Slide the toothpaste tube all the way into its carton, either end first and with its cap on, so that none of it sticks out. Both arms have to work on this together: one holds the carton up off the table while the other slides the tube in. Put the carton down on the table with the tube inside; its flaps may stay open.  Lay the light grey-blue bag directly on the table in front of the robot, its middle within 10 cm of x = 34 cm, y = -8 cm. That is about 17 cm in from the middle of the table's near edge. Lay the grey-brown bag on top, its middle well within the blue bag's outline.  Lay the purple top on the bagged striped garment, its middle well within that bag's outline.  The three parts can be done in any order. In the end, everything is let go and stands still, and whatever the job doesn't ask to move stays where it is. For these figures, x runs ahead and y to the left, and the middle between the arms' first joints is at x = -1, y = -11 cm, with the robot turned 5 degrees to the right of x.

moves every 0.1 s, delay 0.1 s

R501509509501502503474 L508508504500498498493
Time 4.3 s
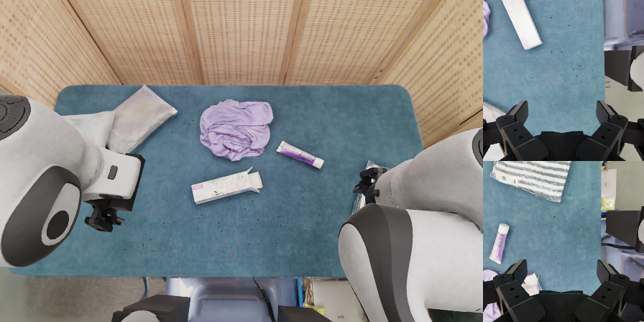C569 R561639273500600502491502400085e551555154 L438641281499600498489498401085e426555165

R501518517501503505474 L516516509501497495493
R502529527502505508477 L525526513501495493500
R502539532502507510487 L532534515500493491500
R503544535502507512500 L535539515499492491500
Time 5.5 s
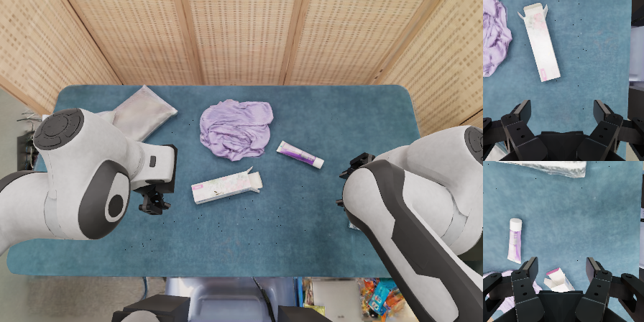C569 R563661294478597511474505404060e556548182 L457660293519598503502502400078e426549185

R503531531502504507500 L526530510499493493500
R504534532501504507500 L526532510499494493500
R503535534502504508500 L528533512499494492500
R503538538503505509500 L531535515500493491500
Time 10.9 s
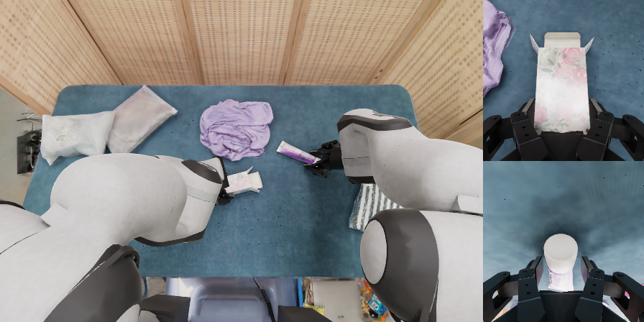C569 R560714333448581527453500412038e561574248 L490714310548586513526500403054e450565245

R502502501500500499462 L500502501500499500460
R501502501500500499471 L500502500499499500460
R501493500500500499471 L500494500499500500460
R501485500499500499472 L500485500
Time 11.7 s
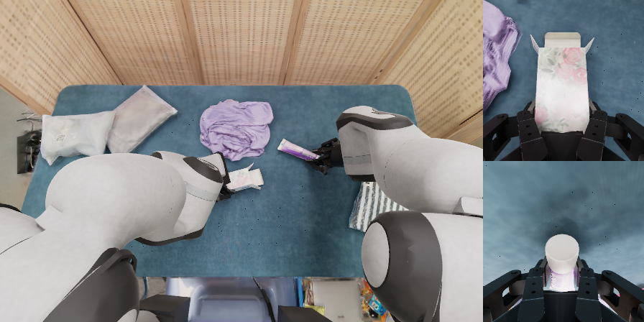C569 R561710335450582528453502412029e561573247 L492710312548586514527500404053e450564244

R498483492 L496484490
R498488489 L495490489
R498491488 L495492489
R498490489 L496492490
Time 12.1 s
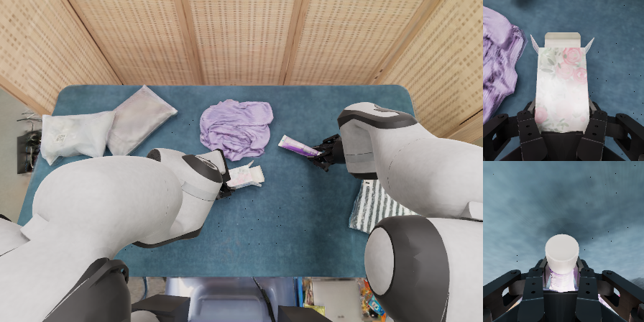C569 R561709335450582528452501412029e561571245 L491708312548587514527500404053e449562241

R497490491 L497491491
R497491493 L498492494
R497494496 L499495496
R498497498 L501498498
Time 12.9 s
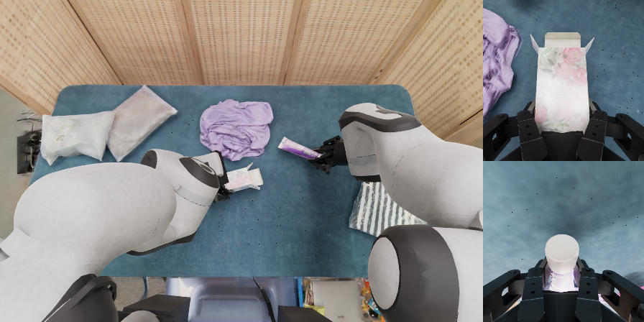C569 R560705333450582527452500412029e560569243 L490705310548587513526500404053e448560239

R501503502 L501502502
R501502502 L501502502
R501502502 L501502502
R501502502 L501502502
R500502502 L501502502
R500492501499498500490 L500497502
R499481501497496499490 L500491502
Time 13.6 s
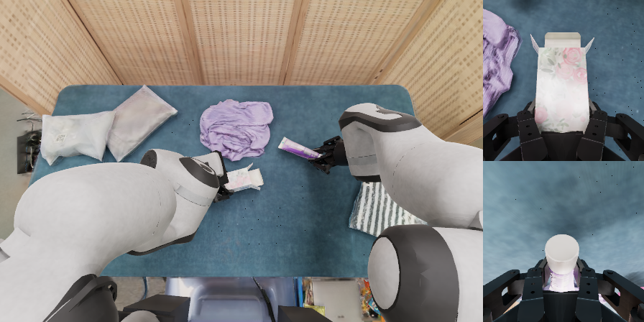C569 R560706333450582526453499412028e560568243 L490705309548587513526499403053e448560238

R493468498494493499490 L498484502
R486456495492491499490 L497476501
R482454493492492499490 L496473500501500498490
R475457487492492499490 L489472497502502497490
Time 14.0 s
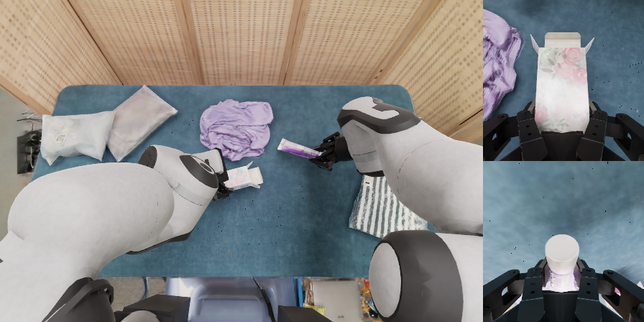C569 R558698332449585515461493408028e559566240 L490702311548587512526499403053e447559237

R470462482492492498490 L482473493501503496490
R467467479492492498490 L477475491501504495490
R465469476492492498490 L471480490501505494490
R464470474492492498490 L468484490502506493490
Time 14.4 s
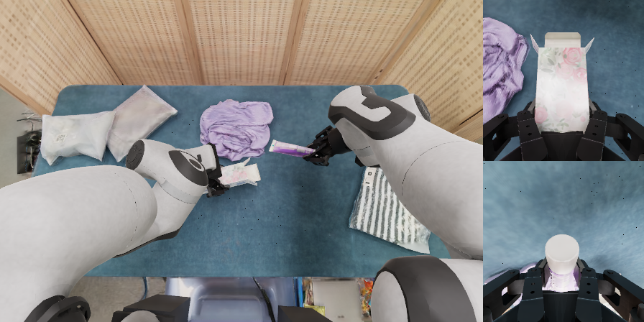C569 R549688328450586502470485406028e556562235 L486696311552585511523498403053e443556233

R465471473492492499490 L467487490503507493490
R465470473492492499490 L467489490503508493490
R465469473492492498490 L467490491503508493490
R466470474493492498490 L469490491503508493490
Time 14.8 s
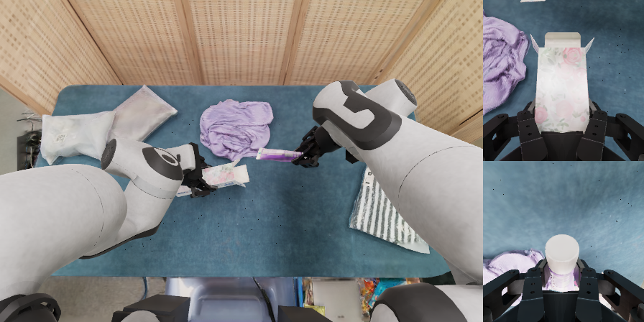C569 R538681321451587489478476405028e553559230 L476695310558581508518497402053e438555232

R464470475493492498490 L469491492504508492490
R462470475493491499490 L469491492504508492490
R463471477493491499490 L470491492504507493490
R463477481494493499490 L473492493504507494490
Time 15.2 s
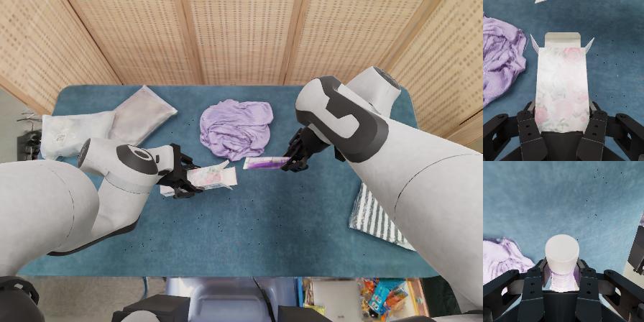C569 R528674313454586477487468406028e551557226 L467694309564577505512497401053e434554232

R464483487496495499490 L478492494504506494490
R468489490497496499490 L483493495504505495490
R472493492498496499490 L487494496503505496490
R478494494498497500490 L490495498503504497490
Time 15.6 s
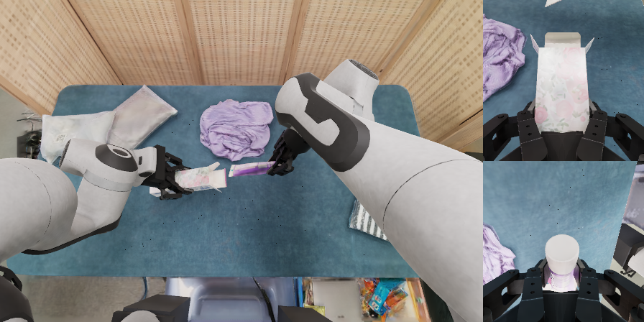C569 R518671309457585471491464407028e549556224 L461693307567574503508497400053e432554232

R482496497 L492495499503504497490
R486497500 L493495500503503497490
R487499502 L493495501503503497490
R487500502 L493496502504503498490
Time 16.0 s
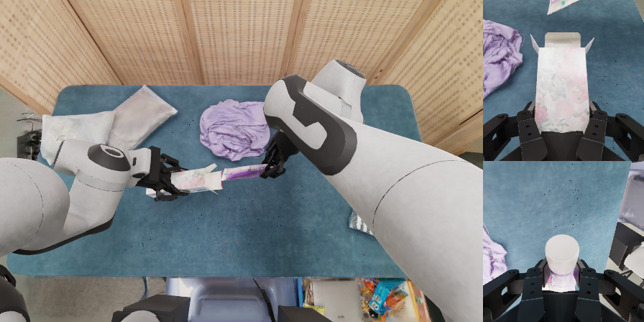C569 R515671308457585469492462408028e548556224 L459692306569573502506497400053e431554232

R486501503 L493496503504503498490
R485502503 L493496503503503498490
R486503504 L494496503503503498490
R488502505 L495497503503502498490
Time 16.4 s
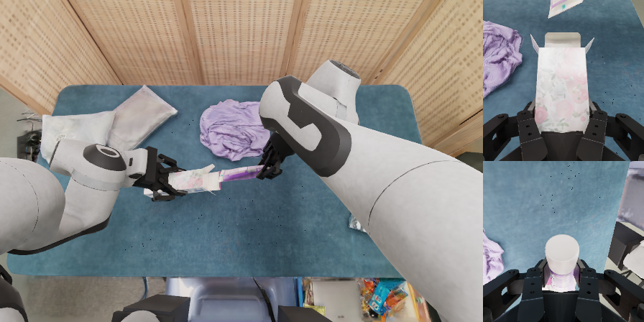C569 R512671307458585468493461408028e548556224 L457692306569572501504497400053e430554232

R490501506 L497498503503502498490
R492501507 L498498503503502498490
R493500507 L498498503503502499490
R493500507 L498499503503502499490
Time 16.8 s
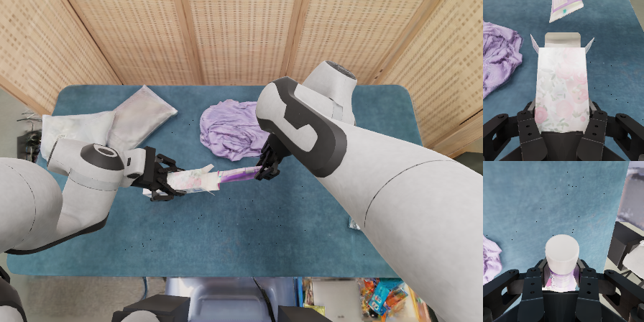C569 R511671307458585468493462408028e548556225 L457692306570571501504498400053e430554232

R495500505 L498499503503501499490
R498500503 L499499503
L501500502
L502500502
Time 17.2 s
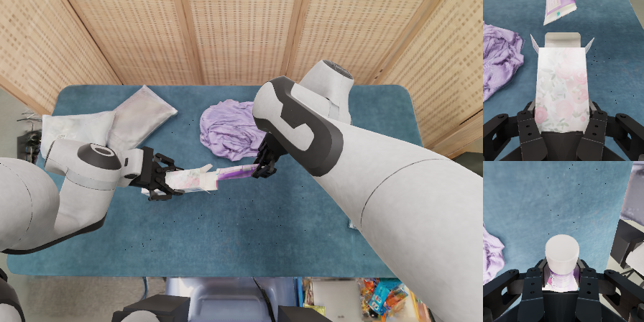C569 R510672308457585469493463408028e547556225 L456691306570571502503500400053e429554232

L503501501
L503501501
L502501501
hold
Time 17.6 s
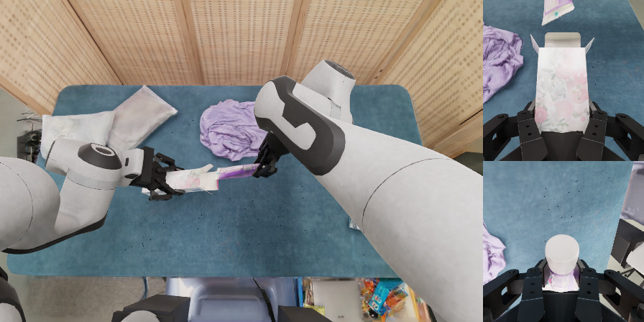C569 R510672309457585469492463408028e548556225 L457691306571571501502500400053e429555232

hold
hold
hold
hold
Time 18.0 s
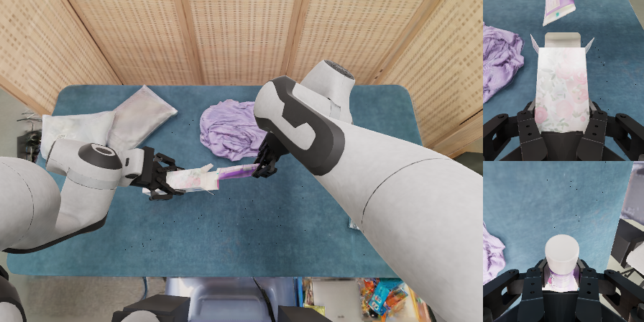C569 R510672308457585469492463408028e548556225 L457691307571571502503500400053e429555233

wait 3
R495505498
R491510496500499501490
R487514496
R486517496
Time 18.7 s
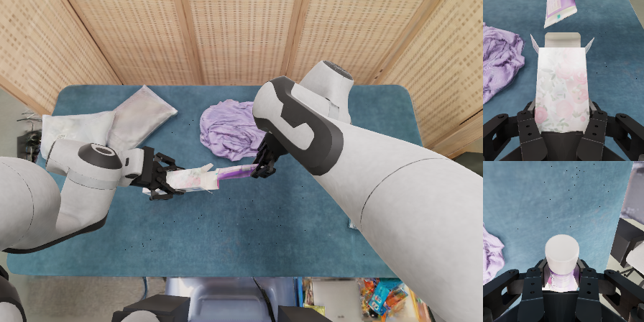C569 R508672308456584469493462408028e547557226 L457691307571570502503500400053e429555233

R488517497
R489515497
R489513498
R489511498
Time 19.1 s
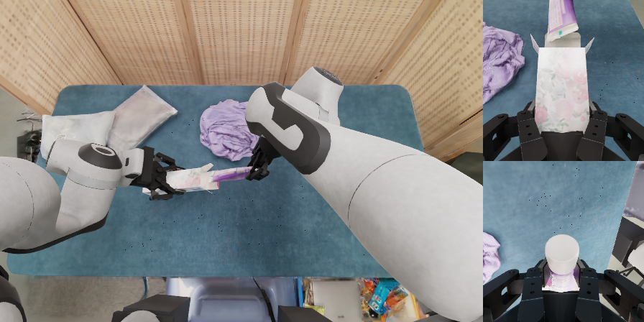C569 R505676308456584468493462408028e546558228 L457691307571571502503500400053e429555233

R489509498
R489507498
R489506498
R489506498
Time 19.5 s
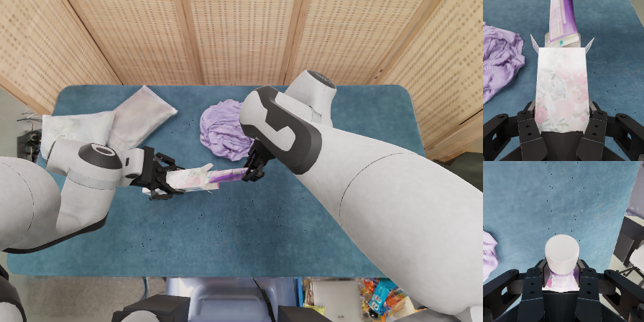C569 R502678308456584468494462408028e545558228 L457691307571571502503500400053e429555233

R489506499
R488506499
R484507499
R481508498502500499490
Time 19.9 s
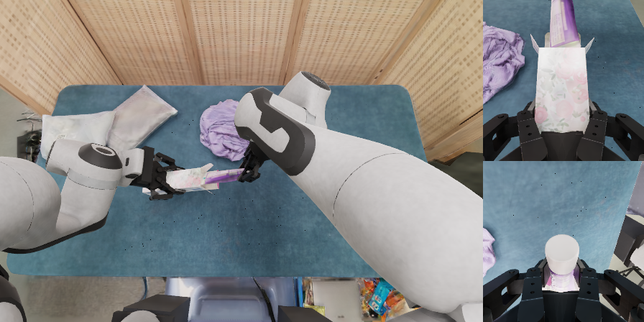C569 R499679307456584469494462407028e544559229 L457691307571571502503500400053e429555233

R476510498504500499490
R473511498506500499490
R468513496509499499490
R466514495511498499490
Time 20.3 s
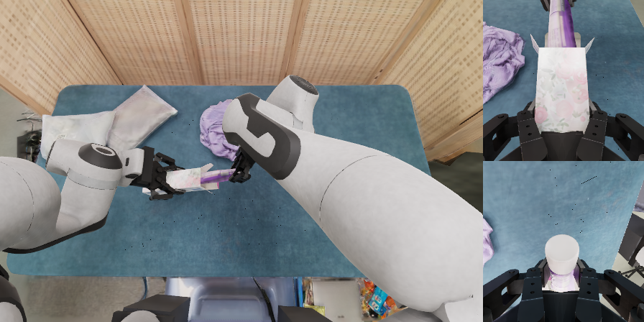C569 R491681308456585473495467406028e542559229 L457691307571571502503500400053e429555233

R475511494509498499490
R477510494509497499490
R481509495509497499490
R482508497509498500490
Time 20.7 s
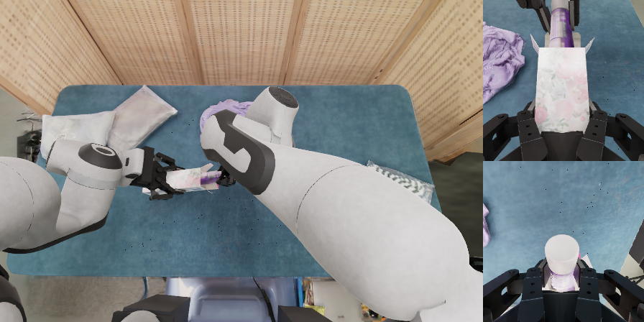C569 R483684307457588480497476403028e540559228 L457691307571571502503500400053e429555233

R485507496507498500490
R487506495507498500490
R490505496506498499490
R491505496506498499490
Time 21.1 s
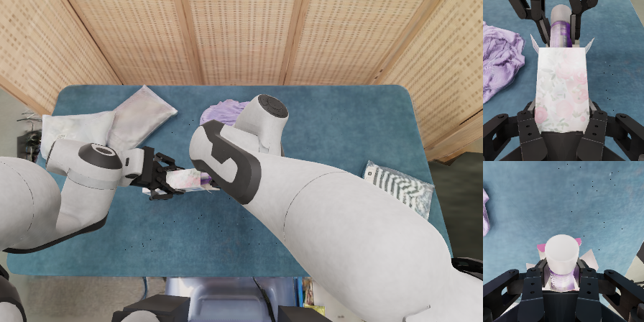C569 R478685307457589485498482402028e538559227 L456691307571571502503500400053e429555233

R491505496505498500490
R491505496505498500490
R491505496505498500490
R493505497504499499490
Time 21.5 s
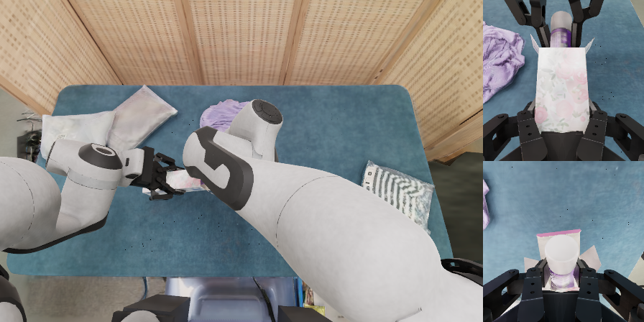C569 R475686307457589488499486401028e537559227 L457691307571571502503500400053e429555233

R495504497503499499490
R498504497
R499504498
R500503498
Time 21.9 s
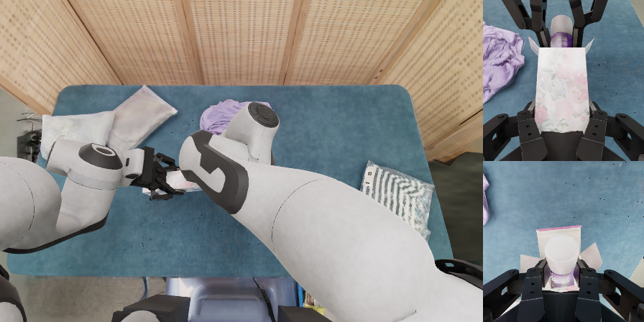C569 R474686307457589489499487401028e537559227 L457691307571571502503500400053e429555233

R500503498
R500503497
R500502498
hold
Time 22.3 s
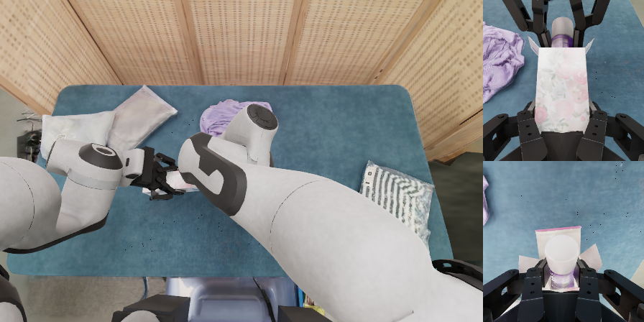C569 R474687306457590489500488401028e537559227 L457691307571571502503500400053e429555233

hold
hold
hold
hold
